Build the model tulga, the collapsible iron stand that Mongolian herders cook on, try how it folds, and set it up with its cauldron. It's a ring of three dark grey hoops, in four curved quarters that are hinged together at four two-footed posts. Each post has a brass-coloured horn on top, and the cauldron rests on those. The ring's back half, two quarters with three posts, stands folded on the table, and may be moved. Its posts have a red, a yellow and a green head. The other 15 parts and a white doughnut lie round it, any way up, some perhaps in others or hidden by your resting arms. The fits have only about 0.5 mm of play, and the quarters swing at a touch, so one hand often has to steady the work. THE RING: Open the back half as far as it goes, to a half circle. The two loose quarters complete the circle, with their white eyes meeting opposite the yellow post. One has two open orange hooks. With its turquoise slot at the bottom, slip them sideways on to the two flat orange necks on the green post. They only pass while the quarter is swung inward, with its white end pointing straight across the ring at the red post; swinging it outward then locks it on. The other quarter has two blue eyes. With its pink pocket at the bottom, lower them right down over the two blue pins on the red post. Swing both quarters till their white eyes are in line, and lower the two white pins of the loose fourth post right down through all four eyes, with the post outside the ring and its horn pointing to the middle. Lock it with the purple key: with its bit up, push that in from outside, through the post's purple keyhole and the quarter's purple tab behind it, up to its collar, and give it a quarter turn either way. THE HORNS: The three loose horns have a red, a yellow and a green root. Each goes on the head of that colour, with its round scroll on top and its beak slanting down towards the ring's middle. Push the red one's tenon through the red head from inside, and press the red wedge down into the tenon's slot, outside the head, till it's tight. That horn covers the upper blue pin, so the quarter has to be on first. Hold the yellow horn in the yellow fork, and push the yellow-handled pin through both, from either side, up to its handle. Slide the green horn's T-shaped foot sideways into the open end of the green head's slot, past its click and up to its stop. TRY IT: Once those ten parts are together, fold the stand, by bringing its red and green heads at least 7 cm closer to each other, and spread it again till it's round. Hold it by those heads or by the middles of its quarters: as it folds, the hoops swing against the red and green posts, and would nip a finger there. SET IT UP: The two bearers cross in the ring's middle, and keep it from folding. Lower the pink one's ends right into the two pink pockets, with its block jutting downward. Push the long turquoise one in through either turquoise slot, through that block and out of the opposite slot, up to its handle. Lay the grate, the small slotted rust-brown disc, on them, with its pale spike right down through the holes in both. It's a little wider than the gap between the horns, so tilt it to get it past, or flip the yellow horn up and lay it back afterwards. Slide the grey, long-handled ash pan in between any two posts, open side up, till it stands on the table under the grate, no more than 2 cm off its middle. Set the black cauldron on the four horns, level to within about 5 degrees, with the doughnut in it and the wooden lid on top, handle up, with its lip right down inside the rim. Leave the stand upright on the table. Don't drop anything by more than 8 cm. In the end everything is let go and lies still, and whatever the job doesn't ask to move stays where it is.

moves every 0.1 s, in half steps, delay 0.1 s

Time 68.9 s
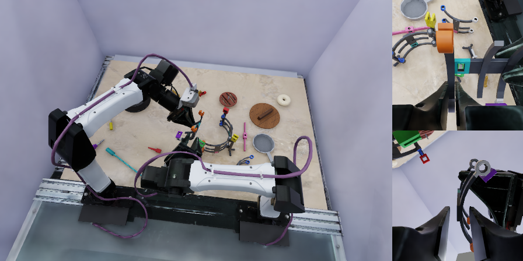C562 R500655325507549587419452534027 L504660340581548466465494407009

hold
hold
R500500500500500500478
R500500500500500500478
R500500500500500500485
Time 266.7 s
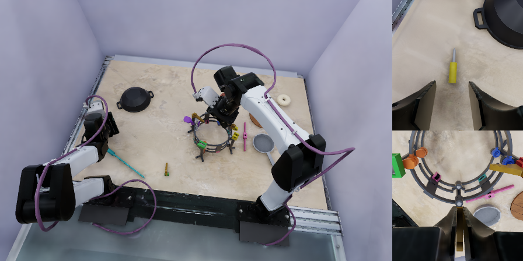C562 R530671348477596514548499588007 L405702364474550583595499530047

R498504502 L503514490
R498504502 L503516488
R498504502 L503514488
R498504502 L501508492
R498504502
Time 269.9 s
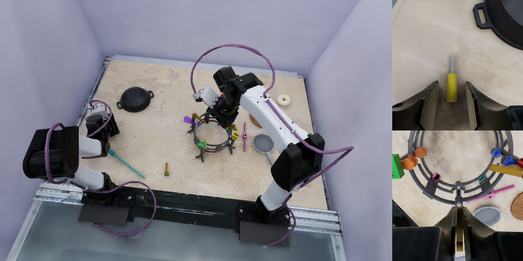C562 R529672348477596514548499588007 L403712370478550584597499526039

hold
hold
hold
L500500498500498500462
L500500498500498500462
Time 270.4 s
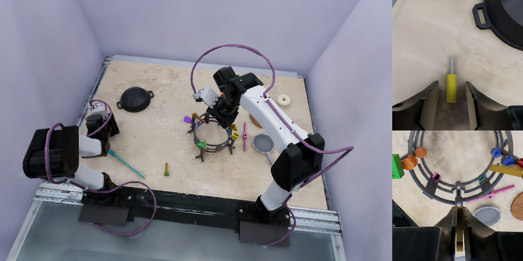C562 R529672348477596514548499588007 L403712370478550584597499526027

L500500498500500500475
L500500500500500500489
L500500500500500500489
L500500500500500500489
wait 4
R514474477 L501496492496500498490
R528448453 L503492486490500499490
R541408428504500504493 L502480482488498499490
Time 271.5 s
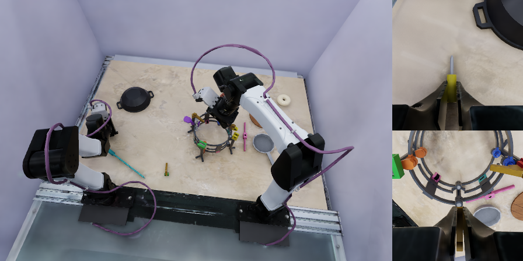C562 R530672348477597513548499588007 L403712369478552583597499526013

R552372409513500509493 L502470484488496499490
R548362417521500512493 L520462478486496499490
R542368436525500514493 L535460467482498500490
R513458489515498509493 L566456454480500502490
R489546537 L579452446478502504490
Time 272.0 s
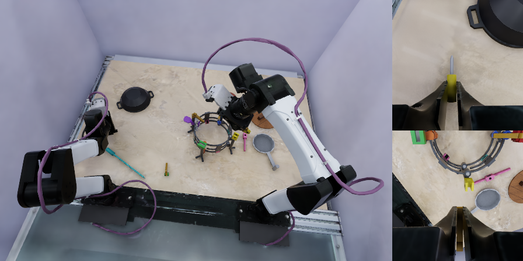C562 R536652336472593524548492587007 L407703367480555581597501524013

R478614562490500497493 L597448441477502508490
R473642577485500493493 L603446436477502512490
R475624573487500495493 L612444433479504516490
R480600562492500497493 L614444433482504518490
R492556541 L616446435486504521490
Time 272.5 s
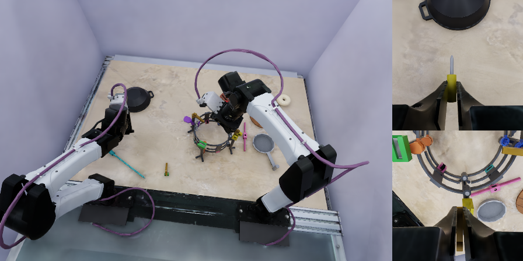C562 R532674344477596514548499588007 L436687358491561579600506506013

R500526522500500502493 L617450439490504525490
R507506509 L619456441495506529490
R509498507 L619462443499508530490
R509498505 L621464444503512530490
R509498505 L626464450509514529490
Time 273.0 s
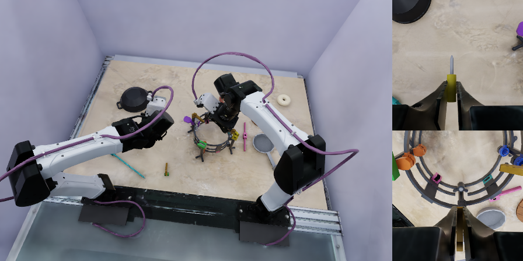C562 R531678346477596513548499588007 L468678347498564576597518488013

R509498505 L632470451515518529490
R508498503 L634476453519520530490
R506498503 L638484453523524530490
L643488457527526530490
L647494456530528525490
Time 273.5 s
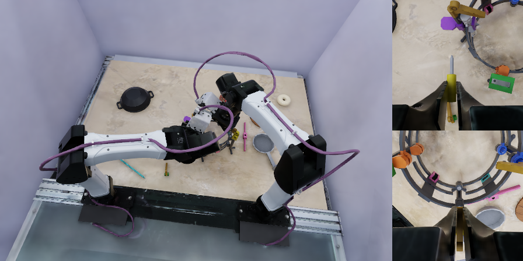C562 R532678347477596513548499588007 L501675336505560580590532470013

L649498458534530523490
L637504461536530521490
L629508464536528517490
L600512473529522511490
L559502488523512506490
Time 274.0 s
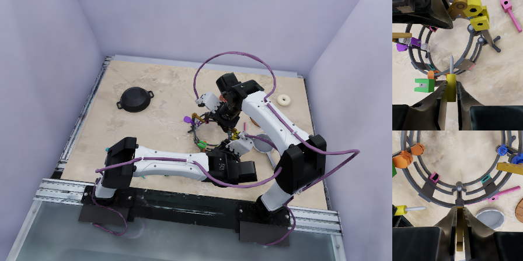C562 R532678347476596513548500588007 L530679325517551584578545457013

L524494502518504504490
L507484509516498501490
L503482510514498501490
L503486510512498499490
L501488508512498501490
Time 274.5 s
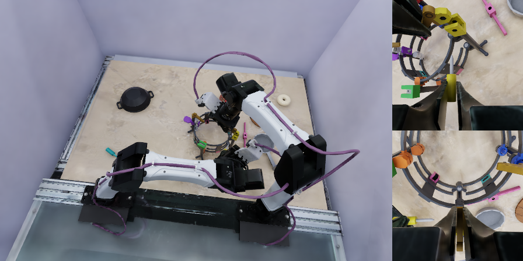C562 R532678347476596513548500588008 L533680325519548586576548456013

L501490508510498499490
L500494504508498501490
hold
hold
L500504496
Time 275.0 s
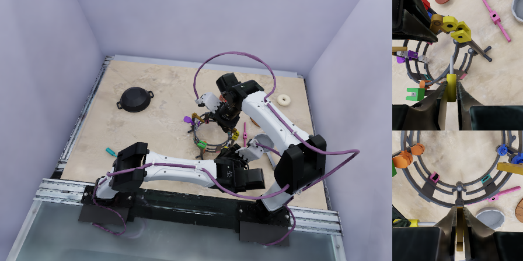C562 R532678347477596513548500588008 L533678326518543588576550460013

L500502496
hold
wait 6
R514474475498500498493 L508508495
R525446449496500496493 L515514491498504500490
R537408424498500498493 L515514491
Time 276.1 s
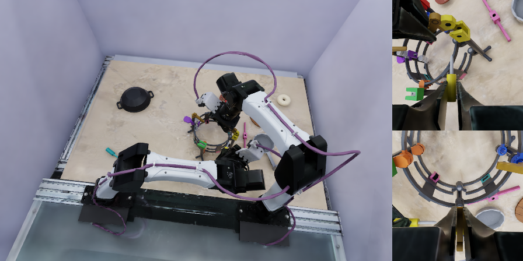C562 R532676346476596514548499588008 L534678326519543588576550459013

R546378409500500500493 L509512493
R539362424508500503493 L508508495
R531358441515500507493 L506506497
R503450494508500503493 L506506497
R480540542502500500493 L506506497
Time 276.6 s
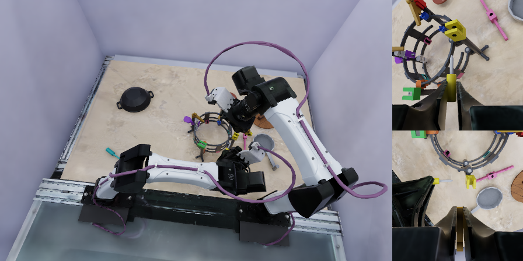C562 R537653335472593523548493587008 L534679325519543588576551459013

R466616567489500493493 L506506497
R460648584483500492493 L504506498
R463634576485500491493 L504506498
R473584555493500495493 L502506498
R483540534 L500504500
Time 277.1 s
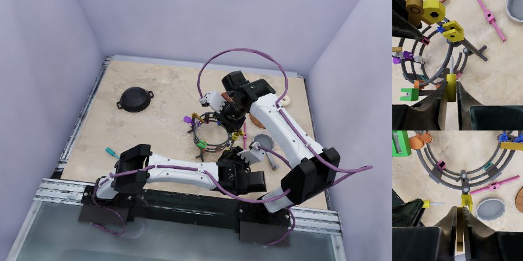C562 R533673344476596514548499588008 L535680325520544588576550458013

R490512521
R493508513
R495510509
R495510507
R497510506
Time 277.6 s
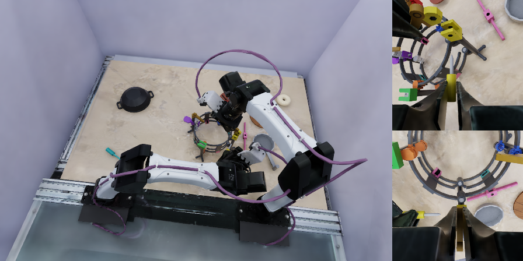C562 R532673345475595516548497588008 L535680325520544587576550458013

R499508506
R498506504
hold
R498496502
R496494502
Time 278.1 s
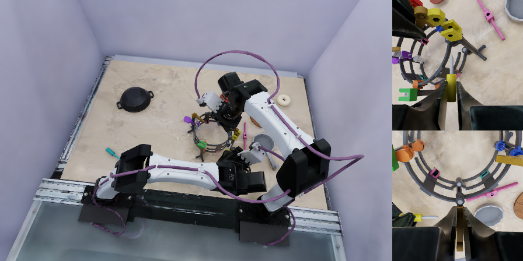C562 R533675346477596515548498588008 L535680325520544587576550458013

R496494502
R496494502
R498496500
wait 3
R500506500498498500493 L498500502497498494490
R498512502 L498500504493498489490
R498518502494498501493 L498500504490498483490
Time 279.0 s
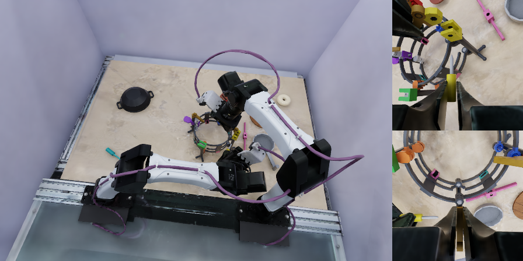C562 R532674346477596516548497588008 L535680325520544587576549457013

R498522504494498501493 L496498504488498479490
R498518502 L499486506485498465490
R498510502 L501476510482496456490
R500506500 L505474510484496459490
R500504500 L511476505489496469490
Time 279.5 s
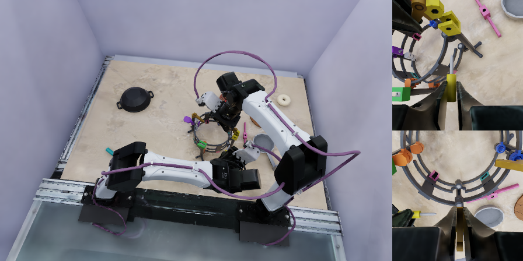C562 R532676347477596514548499588008 L533682325525548584580538454013

R500504500 L512482501492498479490
R500504498 L506492499495498486490
R500504498 L502492500495498490490
R500504498 L500492502497498490490
R500504498 L498492502497498492490
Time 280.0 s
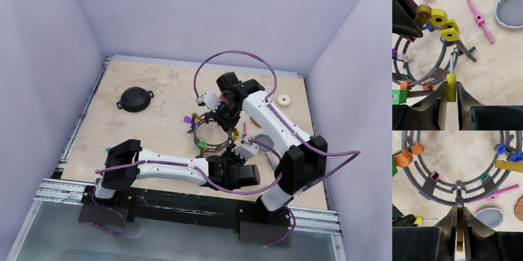C562 R532676347477596514548499588008 L535681325528549583583532453013

R502504498 L498490502499498494490
R502504498 L500490502
R502506498 L500494502
R502506498
R502504498
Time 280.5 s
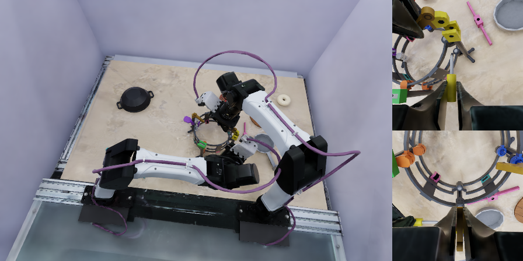C562 R531677347476596513547500588008 L535680325529548583584528454013

R504504498
R504504498
R502504498
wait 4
R502500500492502503493
R502502500484504505493
R502502498477504508493
R502496498473502511493
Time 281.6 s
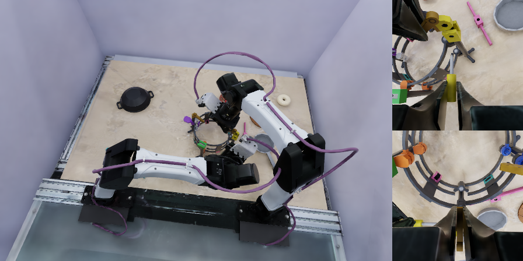C562 R532679347475597508548506587008 L535680325529548583584528454013

R500490496481500510493
R499488494489498507493
R499484494
R498482496
R498482496
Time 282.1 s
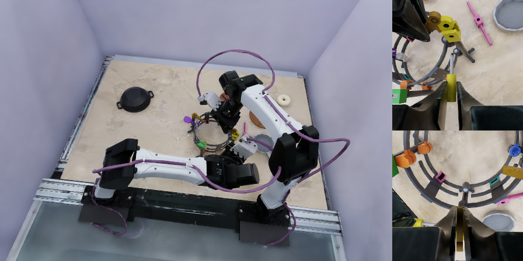C562 R532680347472596500548514586008 L535680325529548583584528454013

R500482498
R500484498
R500488498
R500492498
R500496498
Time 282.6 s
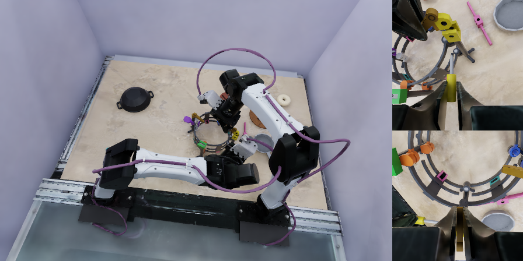C562 R532678347471596500548515587008 L535680325529548583584528454013

R500496500
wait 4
R500502500
R502504498500500498493
R502508498
R502512496
R502514496
R502516496
R502516496
R502516496
R502516498
R504516500
